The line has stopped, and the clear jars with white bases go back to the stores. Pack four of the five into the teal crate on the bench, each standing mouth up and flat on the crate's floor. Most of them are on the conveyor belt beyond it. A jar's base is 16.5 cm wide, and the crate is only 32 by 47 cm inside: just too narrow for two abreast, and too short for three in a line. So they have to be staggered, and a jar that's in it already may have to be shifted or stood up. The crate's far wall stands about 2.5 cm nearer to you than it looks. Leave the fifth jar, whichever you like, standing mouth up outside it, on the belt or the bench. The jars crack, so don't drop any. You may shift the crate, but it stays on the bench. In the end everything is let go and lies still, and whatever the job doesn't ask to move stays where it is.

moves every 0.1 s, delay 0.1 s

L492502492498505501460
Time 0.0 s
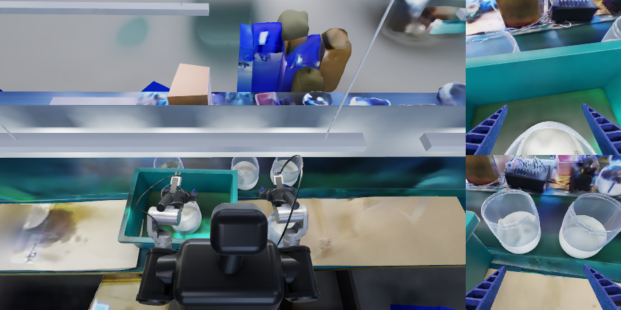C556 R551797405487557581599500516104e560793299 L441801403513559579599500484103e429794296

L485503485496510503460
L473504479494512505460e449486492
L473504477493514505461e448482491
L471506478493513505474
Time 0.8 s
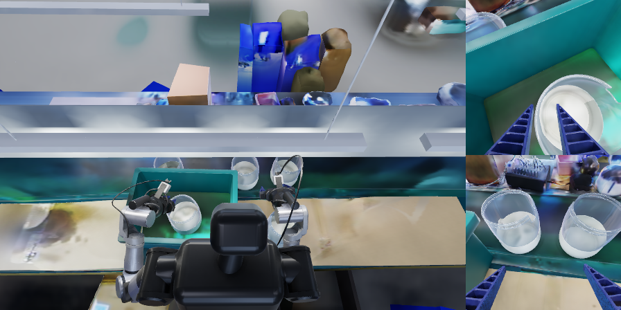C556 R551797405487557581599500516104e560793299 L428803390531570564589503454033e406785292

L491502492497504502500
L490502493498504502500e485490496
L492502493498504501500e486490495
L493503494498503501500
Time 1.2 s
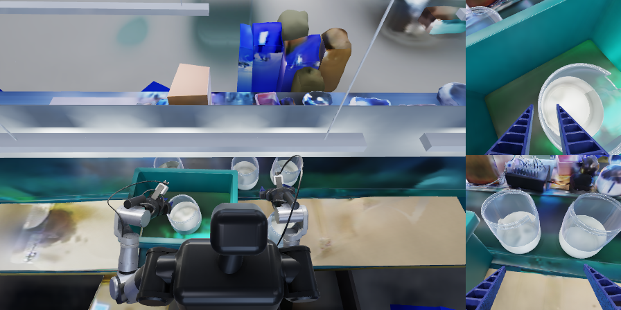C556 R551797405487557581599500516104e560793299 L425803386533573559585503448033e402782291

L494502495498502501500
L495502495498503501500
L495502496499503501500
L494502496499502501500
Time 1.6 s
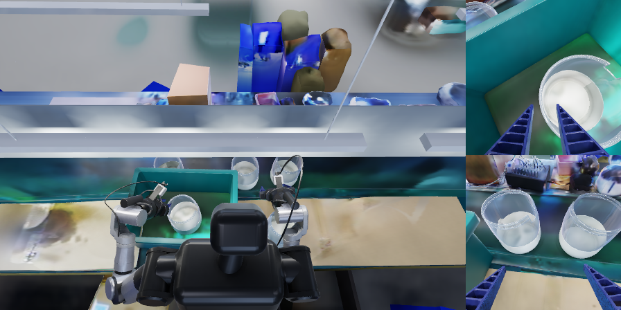C556 R551797405487557581599500516104e560793299 L423804385535574557583503445033e399781290

L496501497e492494497
L498501498e493495497
hold
hold
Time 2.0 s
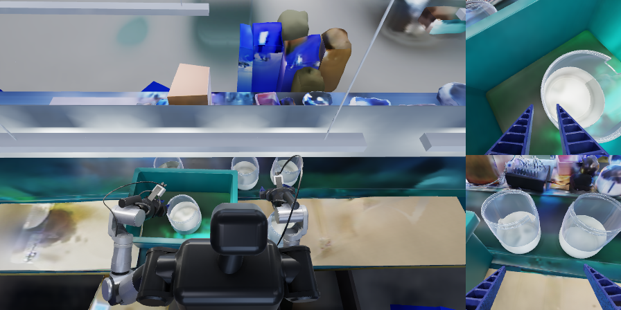C556 R551797405487557581599500516104e560793299 L422804384535575556583504444033e398779289

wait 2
L504508505
L507515511
L507512508
L506510507
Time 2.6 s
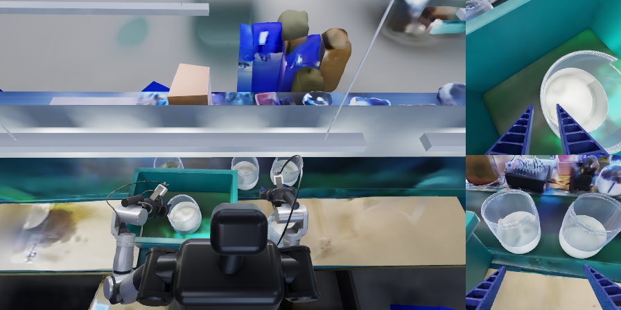C556 R551797405487557581599500516104e560793299 L423808386535575556583504444033e399780290

L505511509
L506511509
L505508506
L504506505
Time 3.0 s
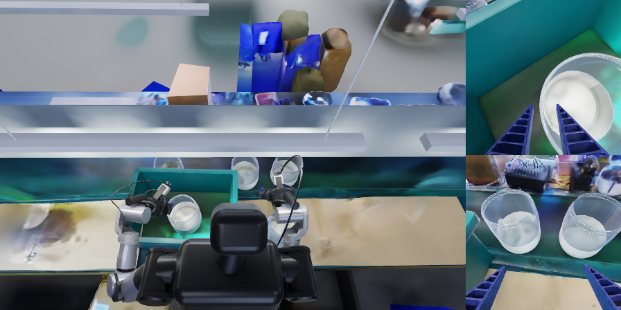C556 R551797405487557581599500516104e560793299 L425812389535575556583503444033e400781292

L503506505
L503505504
L503505504
L502504504
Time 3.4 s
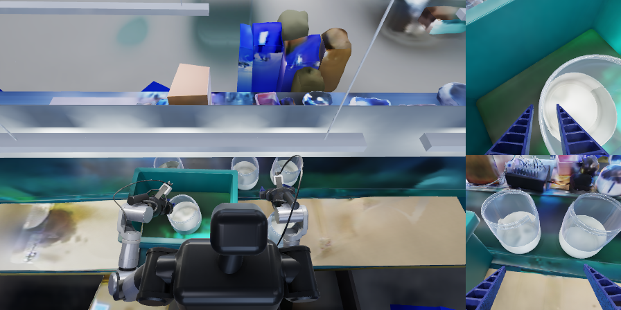C556 R551797405487557581599500516104e560793299 L426814391535575556583503444033e401782292

L502504504
L502504504
L502503502
hold
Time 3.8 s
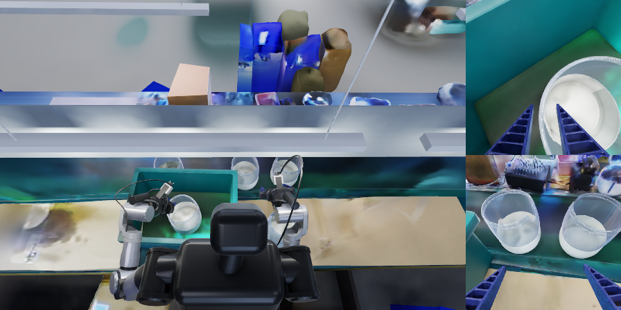C556 R551797405487557581599500516104e560793299 L427816392535575556583503444033e402782293

hold
hold
L501500501500500500467
L500500500500500500467
L500500500500500499481
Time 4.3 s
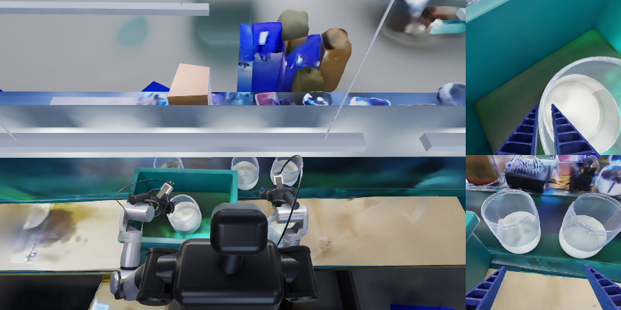C556 R551797405487557581599500516104e560793299 L427816392535575556583504444013e402783293

L500500500500500499495
L500500500499500500495
L500500500500500500495
L496493494
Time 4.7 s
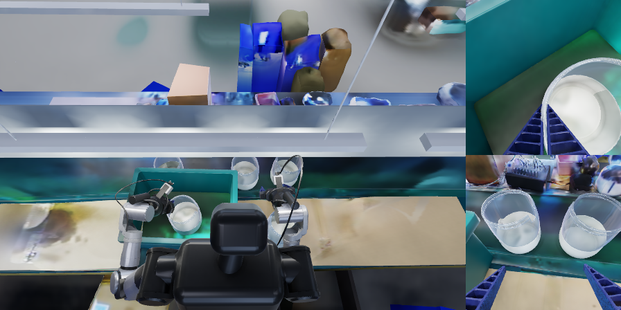C556 R551797405487557581599500516104e560793299 L427816392535575556583503444006e402783293

L492486489
L486488484500499500495
L483494480500498500495
L483498478
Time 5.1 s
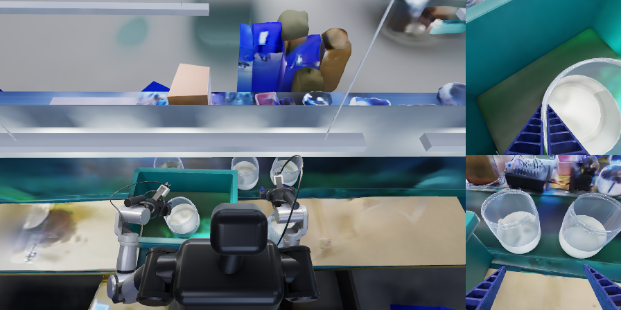C556 R551797405487557581599500516104e560793299 L424813387535575556583502445006e401781289

L486497482501498501495
L488498486
L494498493
L495498495
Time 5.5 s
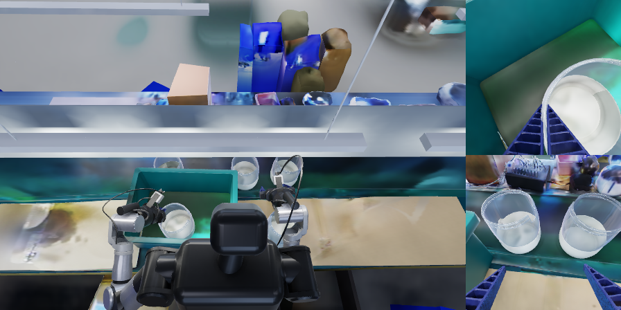C556 R551797405487557581599500516104e560793299 L418813379533576556584503446006e400780281

L496497494
L495498494
L496498496
L496498496
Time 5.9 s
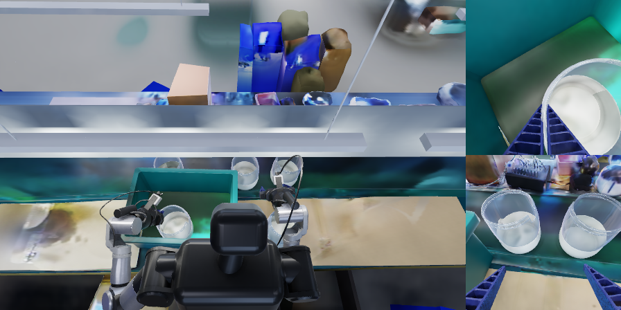C556 R551797405487557581599500516104e560793299 L417813377533576556584503446006e400780278

L497497496500499500495
L497497496
L497498496
L498499498
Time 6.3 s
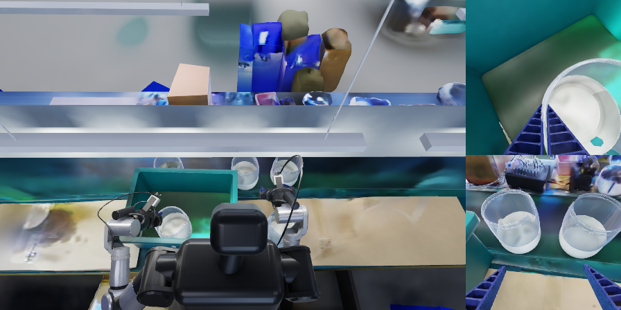C556 R551797405487557581599500516104e560793299 L415813375533576556585503447006e400779277

hold
L500498501
L500498501
L500498501
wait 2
L500501500
L499504500
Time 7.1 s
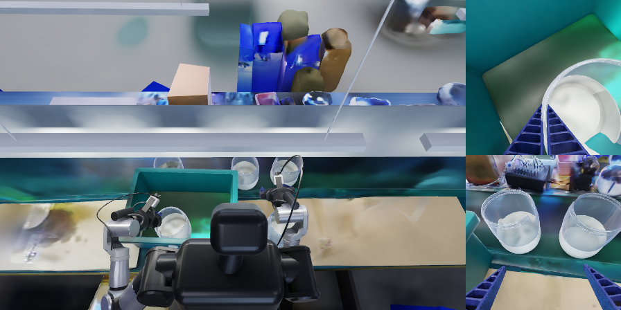C556 R551797405487557581599500516104e560793299 L415813374533576556585503447006e400779276

L499506500
L498508499
L498508499
L498506499
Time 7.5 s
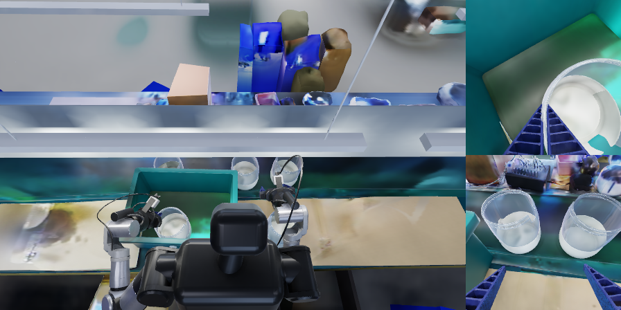C556 R551797405487557581599500516104e560793299 L414814375533575557585503447006e401780275

L499504499
L500502499
L500502499
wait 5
L500500500500499500527
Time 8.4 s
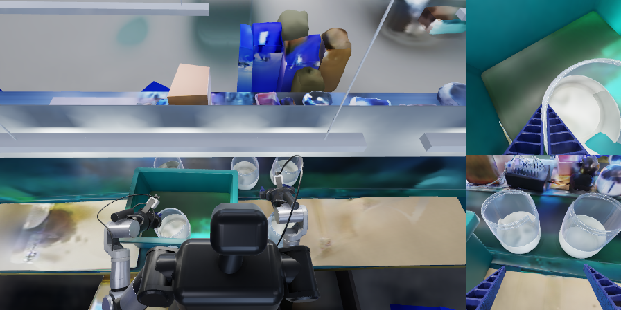C556 R551797405487557581599500516104e560793299 L414815374533576557585503447006e401780275

L500500500500499500527
L500500500500500500520
hold
hold
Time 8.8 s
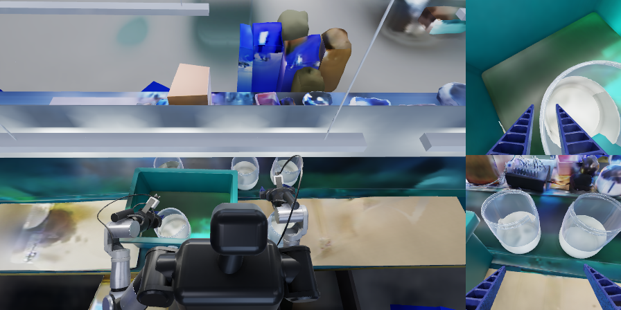C556 R551797405487557581599500516104e560793299 L414815375533575557585503448032e401780275

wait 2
L495488490
L489476481
L487468488501498501500
L491467498501497501500
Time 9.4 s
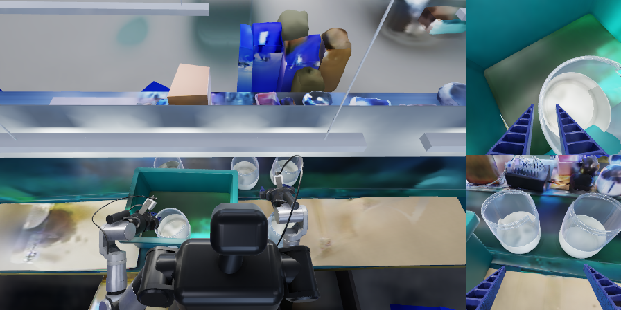C556 R551797405487557581599500516104e560793299 L412809370533575557585502448032e400778273

L500474514500496501500
L505483527500495501500
L510487532501495500500
L510488531500495499500
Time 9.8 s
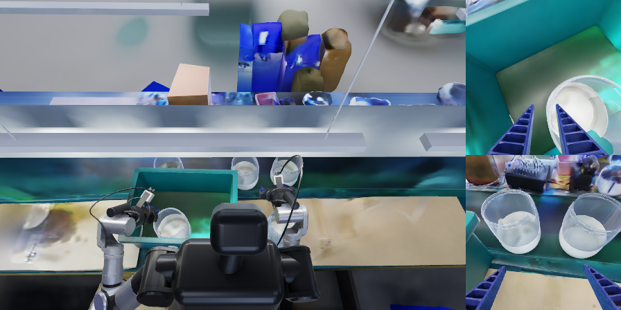C556 R551797405487557581599500516104e560793299 L412800377528575559589502454032e395775280

L510488531500495500500
L509489532500495500500
L510490531500495500500
L509490532500494500500e495491532
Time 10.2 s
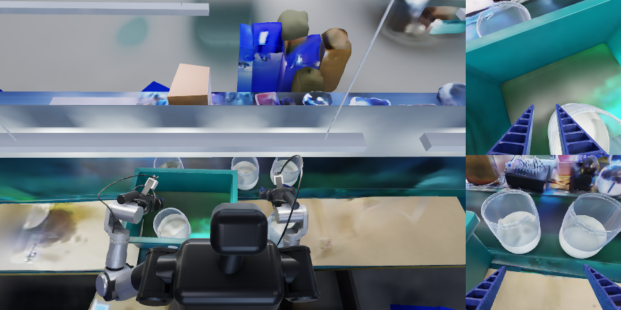C556 R551797405487557581599500516104e560793299 L415796389524575561593501462032e393775294

L510491532500495499500e496489531
L509492533501495500500
L509494533500494500500
L510494533500494499500
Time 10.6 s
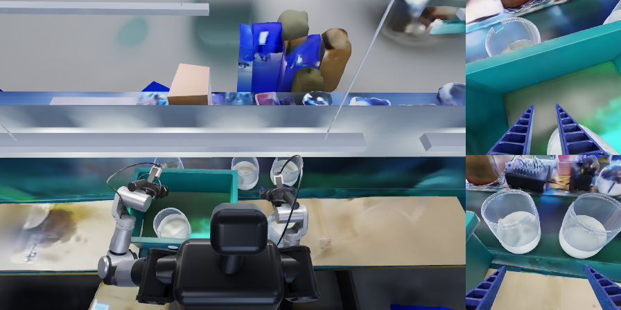C556 R551797405487557581599500516104e560793299 L418793402519575563595501470032e393772307

L510496533500493499500
L511499532500493499500
L511501532500494500500e511493528
L510503533500493500500e512492527
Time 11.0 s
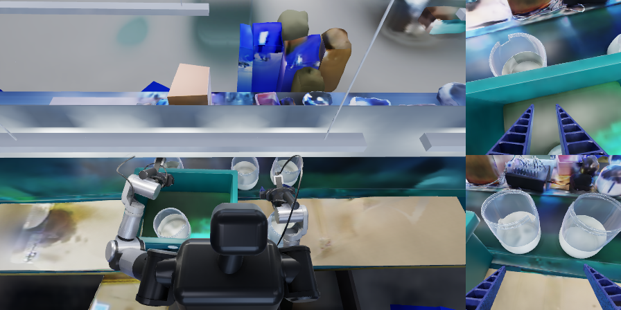C556 R551797405487557581599500516104e560793299 L422792416513575565598500480032e397770320

L509506532500493499500
L511509531499493499500
L510513530499493499500
L510515529500493499500
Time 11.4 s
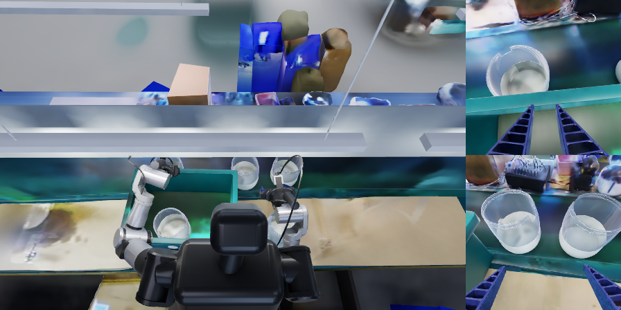C556 R551797405487557581599500516104e560793299 L425794429507575566600499491032e403768329

L505511516500496499500
L505511512500497500500
L504514515500495500500
L506515514499496499500
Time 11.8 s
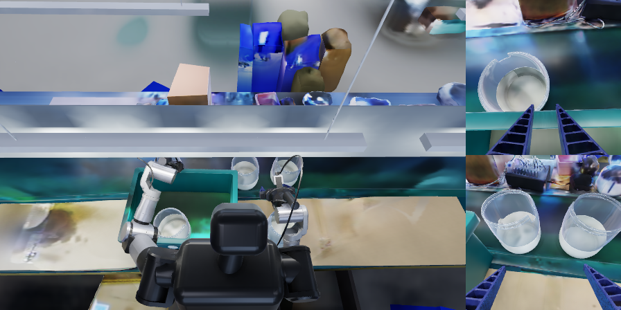C556 R551797405487557581599500516104e560793299 L427800436503575566600499498032e408768334

L503508508
L501507506500498500500
L502508506
L503509505500498500500
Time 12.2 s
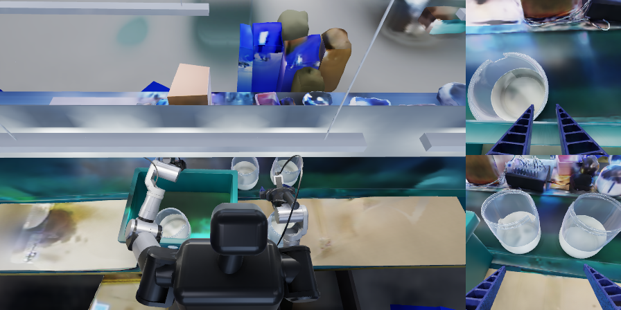C556 R551797405487557581599500516104e560793299 L428804440501575566600498501032e412769336

L502507505
L502506504
L501504504500499500500
L501504504
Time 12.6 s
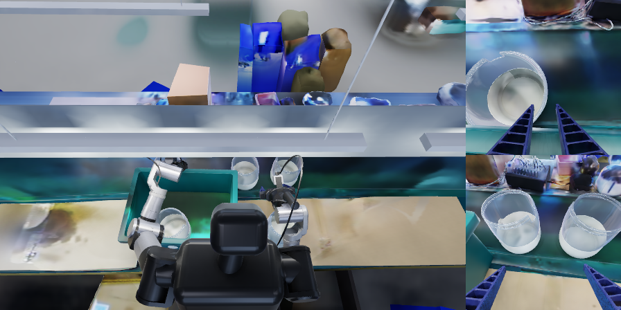C556 R551797405487557581599500516104e560793299 L428807442499575566600498503032e413769337

L502504504501499499500
L501505503
L501504501
hold
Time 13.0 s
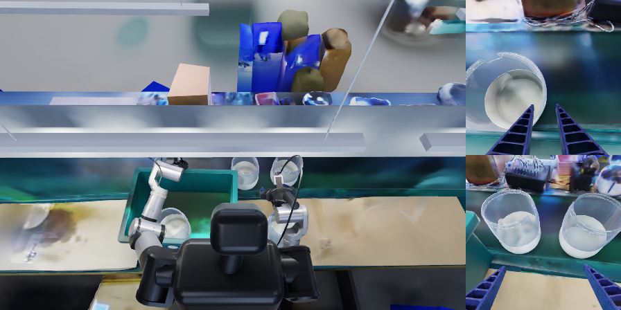C556 R551797405487557581599500516104e560793299 L429808443499575566600497504032e414769338

hold
hold
L500508507499499500500
L500516514
L500511510
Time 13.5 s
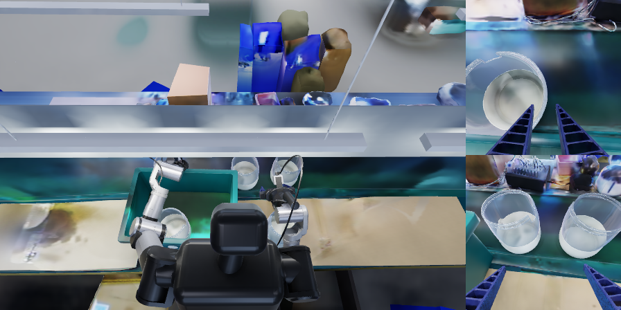C556 R551797405487557581599500516104e560793299 L429812446499575566600497505032e416769339

L499509508
L500509511
L501511510
L500507507
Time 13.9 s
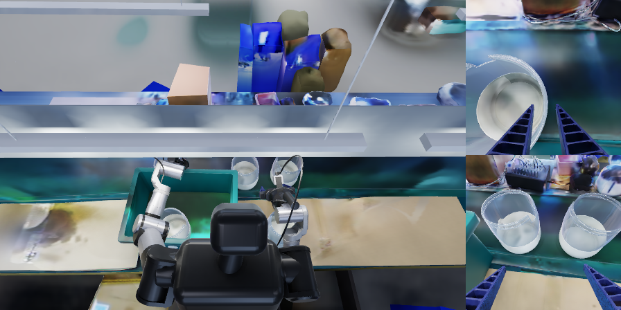C556 R551797405487557581599500516104e560793299 L429815449499575566600497505032e418768341

L500505506
L500504506
L500504505
L500504504
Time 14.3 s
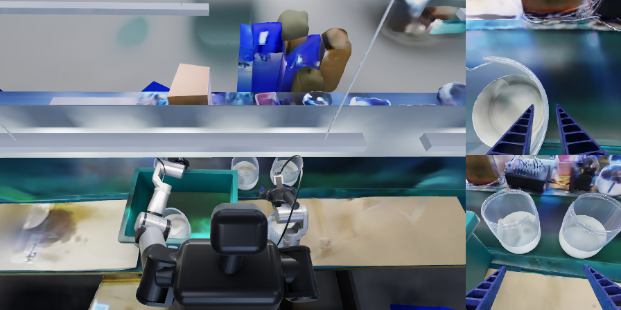C556 R551797405487557581599500516104e560793299 L428818451499575566600497505032e420767343

L501503504
L501503504
L501503505
L501502503
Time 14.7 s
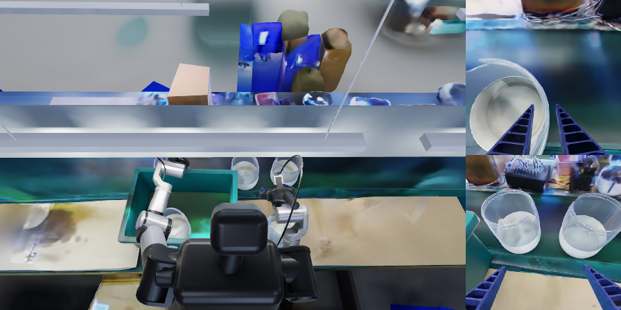C556 R551797405487557581599500516104e560793299 L428820452499575566600497505032e421766344

hold
L501498501
L501498501
hold
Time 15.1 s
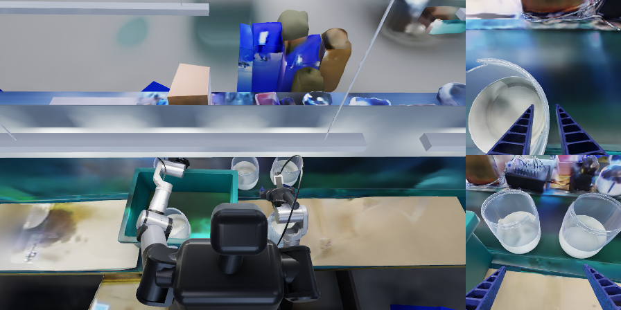C556 R551797405487557581599500516104e560793299 L428820453499575566600497505032e422766344

hold
hold
L500500500500500500469
L500500500500500500469
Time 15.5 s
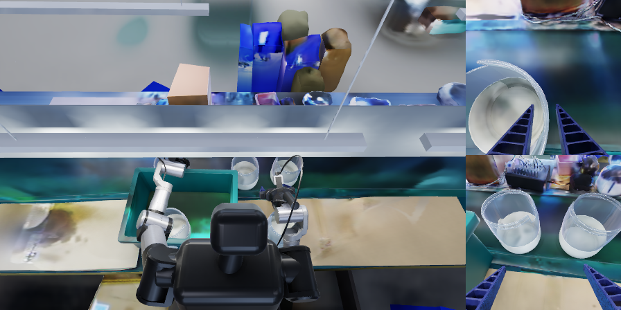C556 R551797405487557581599500516104e560793299 L428820453499575566600497505025e422766344

L500500500500500500482
L500500500500500500495
L500500500500500500495
L500500500500500500495
L500485508
L500471517
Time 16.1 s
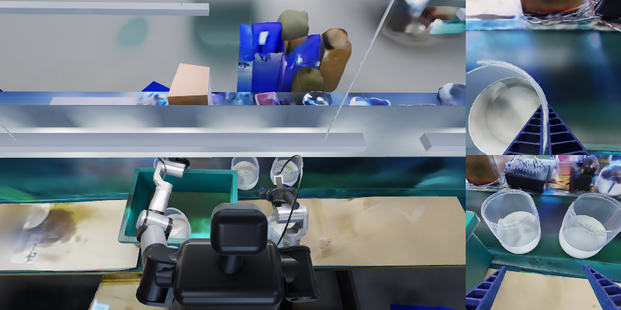C556 R551797405487557581599500516104e560793299 L429820453499576565600497505006e422765345

L500450519
L497441514
L498436508
L500435505502501500495
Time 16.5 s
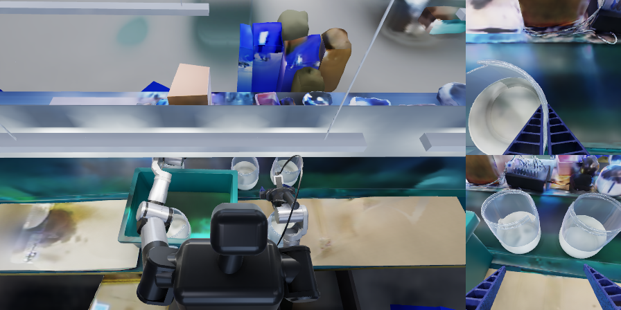C556 R551797405487557581599500516104e560793299 L429802458499577564600497505006e423755351

L500435503
L499435503
L499434502
L499435502502501500495
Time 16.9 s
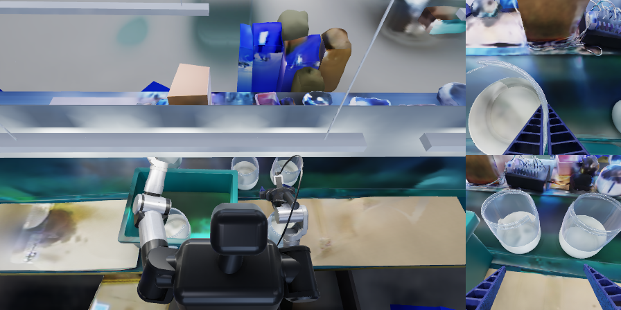C556 R551797405487557581599500516104e560793299 L429778458499576565600498504006e421745354

L497451489
L495467475
L494486467
L494492468
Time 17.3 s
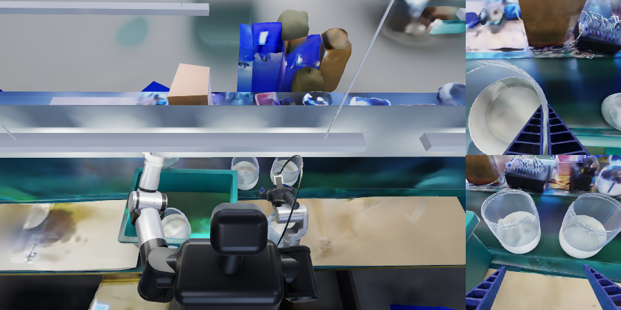C556 R551797405487557581599500516104e560793299 L428762451500576565600497503006e418740354

L494497467501501500495
L494496466
L493496466
L494496466e472507482
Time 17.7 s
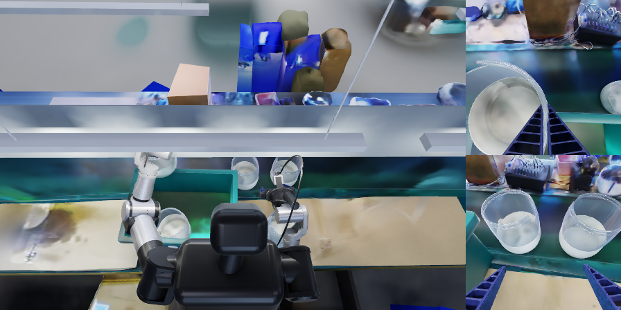C556 R551797405487557581599500516104e560793299 L427762437501576565600497502006e410748349

L494496466e469502480
L492498466
L494499466501501501495
L494497466
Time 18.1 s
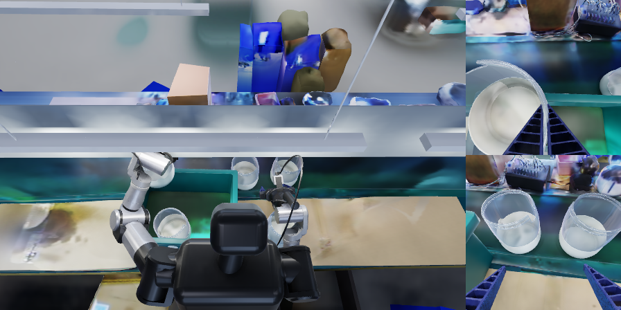C556 R551797405487557581599500516104e560793299 L425761422501576565600497502006e401750341

L496497480e477492484
L495497483e479490485
L496498480
L495498480
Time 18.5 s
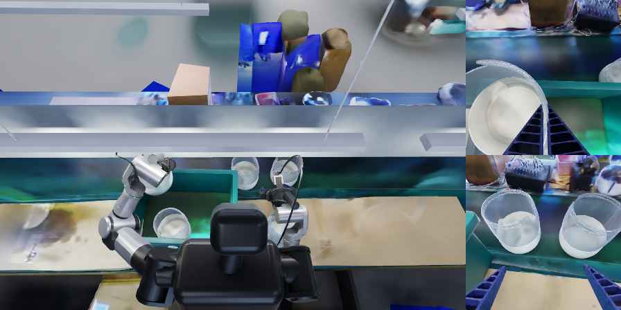C556 R551797405487557581599500516104e560793299 L424761413501576565600497502006e393749335

L497497489e485490487
L497497491e482485486
L496498490
L498499489
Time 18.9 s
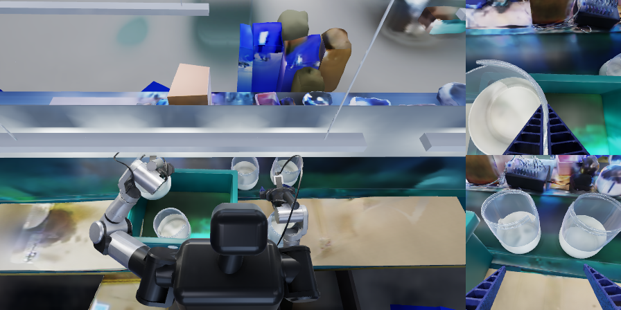C556 R551797405487557581599500516104e560793299 L424761407501576565600497502006e388745330

L498498492e487487487
L497498494e484481485
L497498494
L499499494500501501495
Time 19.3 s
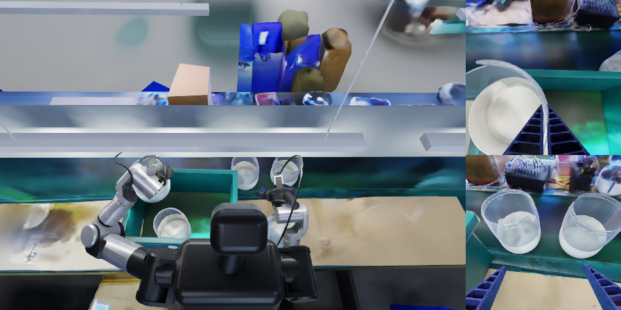C556 R551797405487557581599500516104e560793299 L423761404501576565600497502006e383741325

L498498495e490485488
L497497495e487480485
L497498497
hold
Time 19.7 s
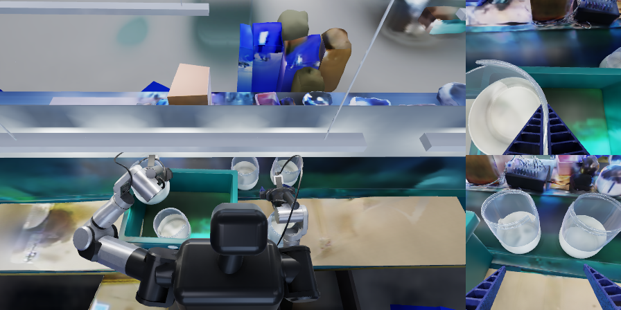C556 R551797405487557581599500516104e560793299 L423761401501576565600498501006e380737322

Le497495496
Le497495496
hold
hold
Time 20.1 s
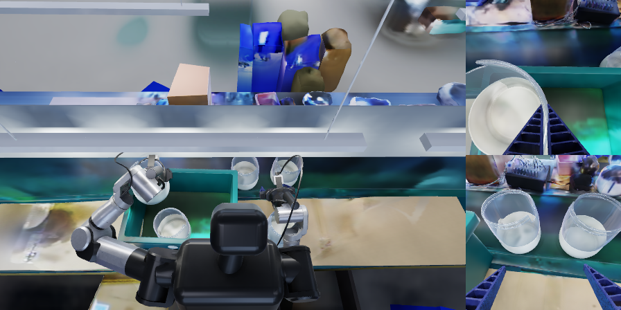C556 R551797405487557581599500516104e560793299 L423761401501576565600498501006e380736321

hold
L500514501501500499495
L500528502
L501538499
L501538499e497515486
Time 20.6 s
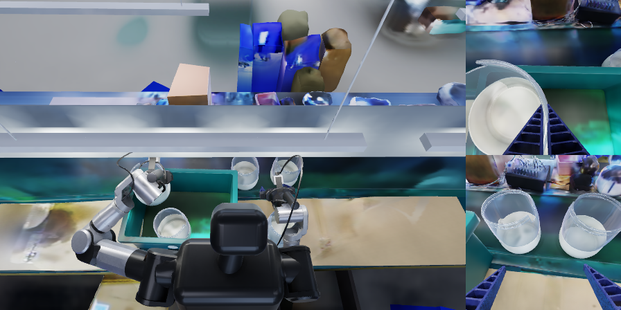C556 R551797405487557581599500516104e560793299 L422768402501575566600497501006e379739318

L501538498e498516486
L501538498
L502538498
L501538498
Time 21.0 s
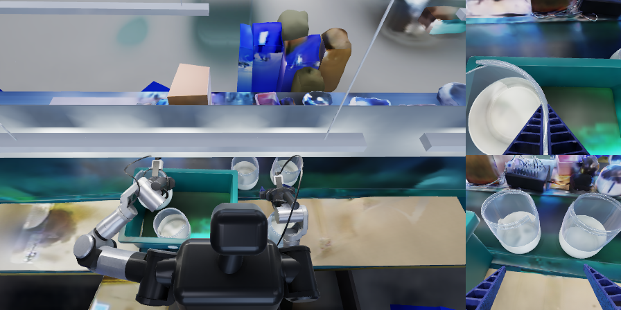C556 R551797405487557581599500516104e560793299 L422782402501575566600497501006e379746313

L501538498
L500538499
L500538499
L500535499e507521488
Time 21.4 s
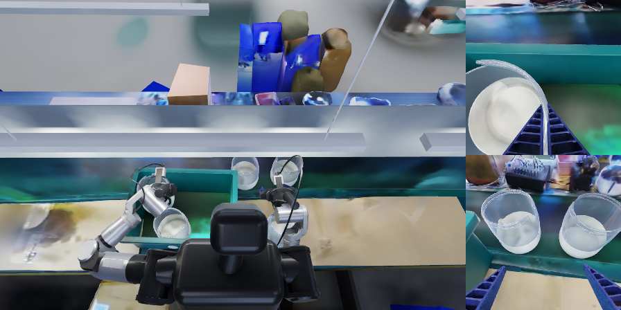C556 R551797405487557581599500516104e560793299 L423797402501575567600497501006e381753309

L501524498e506516491
L501519499
L500517500
L500519498
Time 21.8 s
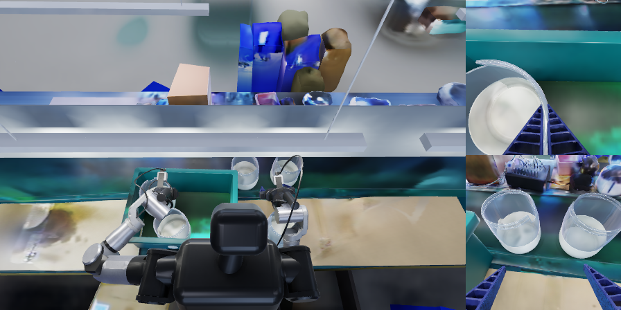C556 R551797405487557581599500516104e560793299 L423806402501575566600497501006e383759307

L500515499
L500512500
L501509500
L501508500
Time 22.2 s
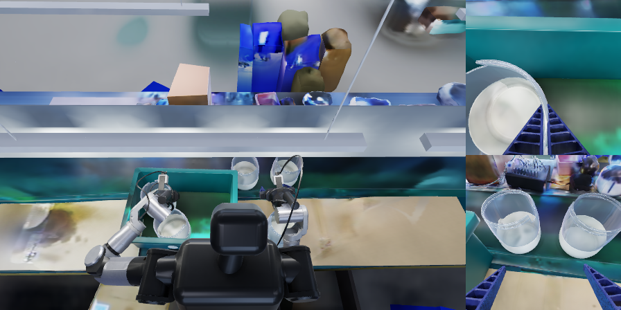C556 R551797405487557581599500516104e560793299 L423812402501575566600497501006e384762305

L501507499
L500507499
L500507500
L500507500
